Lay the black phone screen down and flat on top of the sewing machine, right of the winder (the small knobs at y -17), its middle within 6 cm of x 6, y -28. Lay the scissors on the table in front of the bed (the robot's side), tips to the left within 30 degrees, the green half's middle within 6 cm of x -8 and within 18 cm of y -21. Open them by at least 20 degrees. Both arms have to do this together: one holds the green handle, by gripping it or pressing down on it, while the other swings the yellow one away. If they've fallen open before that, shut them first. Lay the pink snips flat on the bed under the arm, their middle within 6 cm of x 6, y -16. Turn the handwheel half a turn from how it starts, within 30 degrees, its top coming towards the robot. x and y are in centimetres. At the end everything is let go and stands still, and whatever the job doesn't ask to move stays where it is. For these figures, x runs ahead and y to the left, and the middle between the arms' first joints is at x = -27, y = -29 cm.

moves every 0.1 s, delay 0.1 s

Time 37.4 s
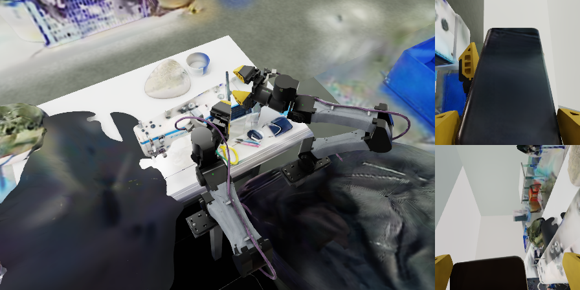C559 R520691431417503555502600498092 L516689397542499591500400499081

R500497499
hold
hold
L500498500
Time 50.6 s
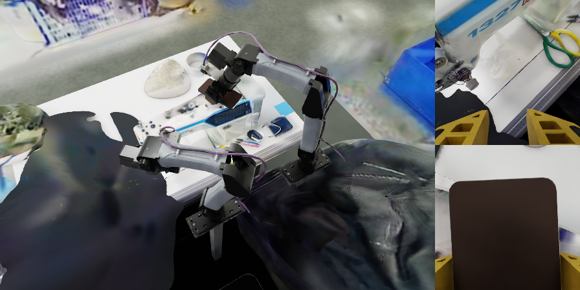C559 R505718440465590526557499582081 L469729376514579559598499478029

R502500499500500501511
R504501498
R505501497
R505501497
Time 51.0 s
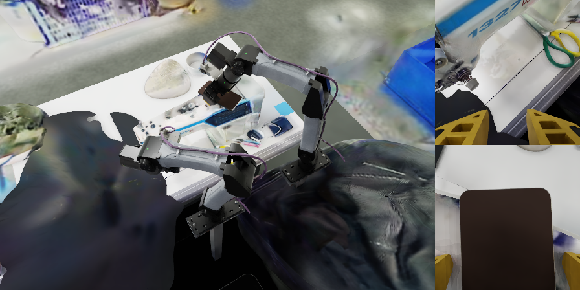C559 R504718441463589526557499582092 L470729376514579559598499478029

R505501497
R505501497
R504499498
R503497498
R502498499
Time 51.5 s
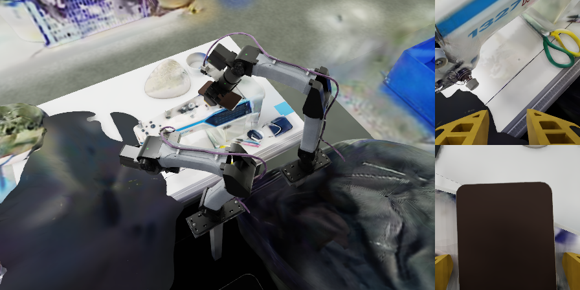C559 R505719440464590526557499582092 L470729376514579559598499478029

R501499499
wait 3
R501496499500500501500
R502492500501501503500
R504484498502501505500
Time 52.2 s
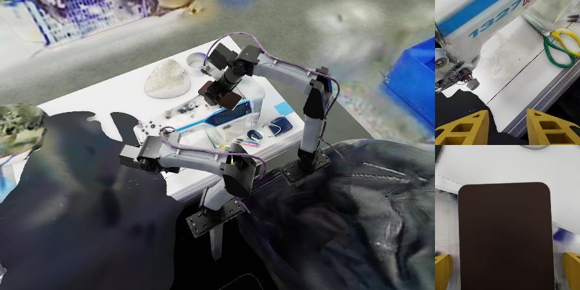C559 R506718440463589526557500582092 L469729376514579559598500478029

R506477497503500506500
R506472497504500508500
R507470496504500509500
R510478484504505506500
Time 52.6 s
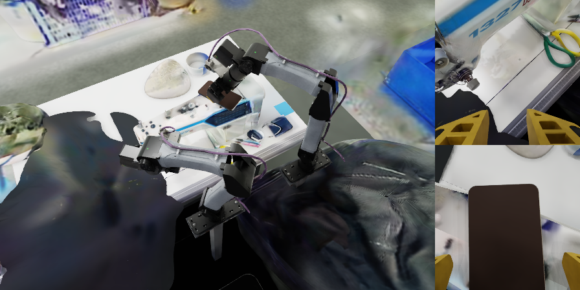C559 R508710439457585530557501582092 L469729376514579559598500478029

R513486472503511503500
R511495471502513500500
R510499467502512499500
R512502469502513499500
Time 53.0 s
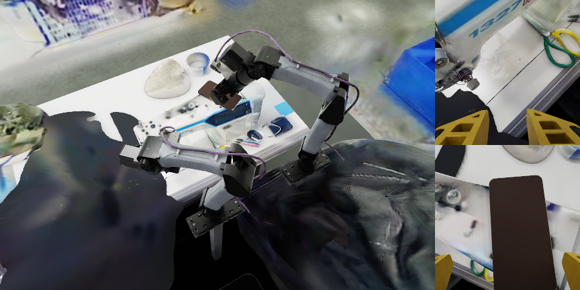C559 R511705427455582534563502578092 L469729376514579559598500478029

R513502470502512499500
R512502467502512500494
R511505467503512501494
R511508472503511501500
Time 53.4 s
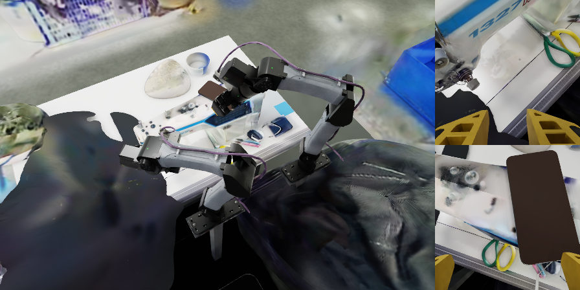C559 R513705416455582536566503575087 L469729376514579559598500478029

R509514473503512501487
R506517475503512502487
R504517478503511502493
R500522480503511502486
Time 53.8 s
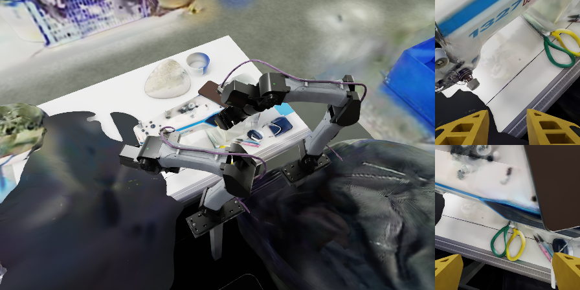C559 R516711404457582538570503572074 L469729376514579559598500478029

R496524483503512504486
R493526483504511504493
R489530485503510505487
R486534487504511505487
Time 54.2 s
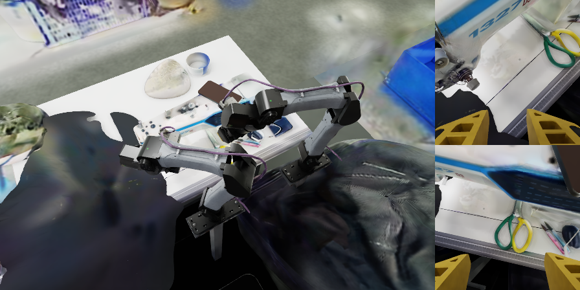C559 R517719397458581541574505567054 L469729376514579559598500478029

R484540488504511504493
R482543489504510503486
R482545491504509503486
R483544493504509503493
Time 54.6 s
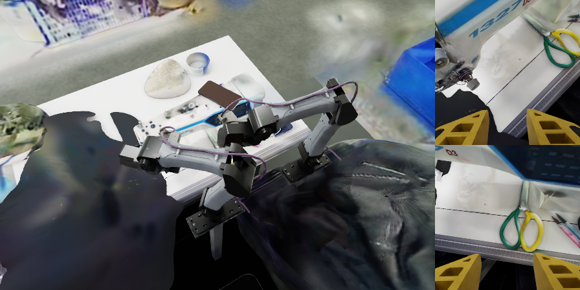C559 R514733392461581544580506560034 L469729376514579559598500478029

R483545495504509502500
R482546498504508502500
R483547500504508502500
R484547504504508502500
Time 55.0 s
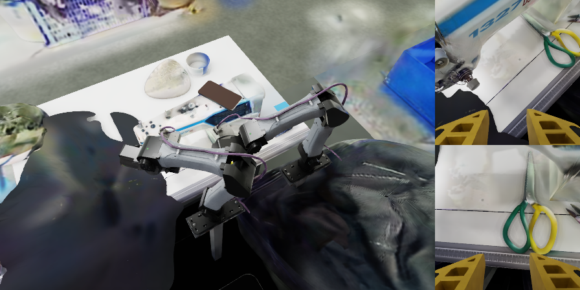C559 R511745391464581546583506556034 L469729376514579559598500478029

R483545508505508502500
R484542510505508502500
R487532510505507502500
R490527513505507501500
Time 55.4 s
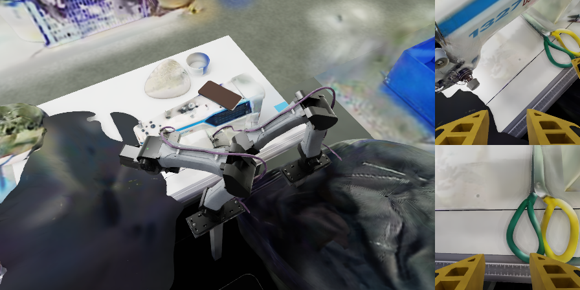C559 R507758391465581547586507551034 L469729376514579559598500478029

R492523513505506501500
R494524514505506500500
R497525513505505498500
R498523511505504498500
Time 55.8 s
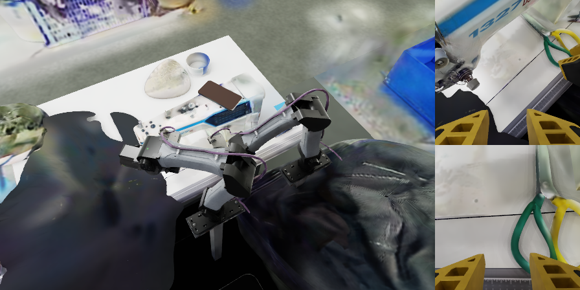C559 R504762393465581548587510548034 L469729376514579559598500478029

R499520510505504498500
R500519510505504497500
R501519510506504497500
R501520510506504497500
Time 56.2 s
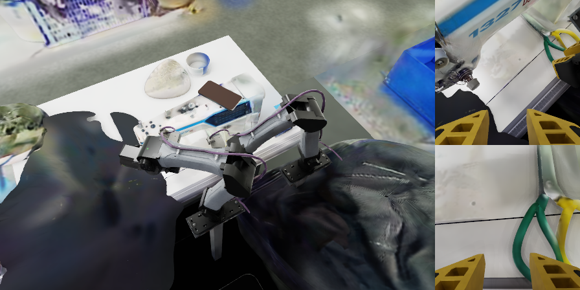C559 R503765394466580548588510546034 L469729376514580559598500478029

R502518509506503497500
R503516509506503497500
R504513509506503497500
R504512509506503496500
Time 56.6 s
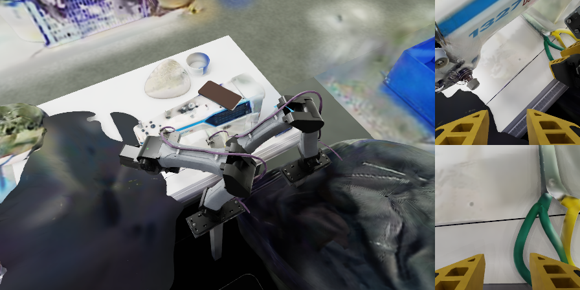C559 R502766394465580549589511545034 L469729376514580559598500478029

R505512509506502496500
R505512509506502496500
R504510507505502497500
R503505505503501498500
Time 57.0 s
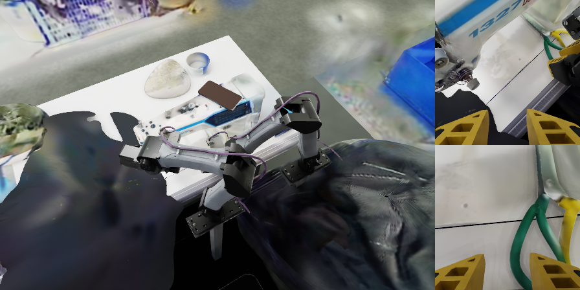C559 R503769396468579552589507544034 L469729376514580559598500478029

R501502503
hold
hold
hold
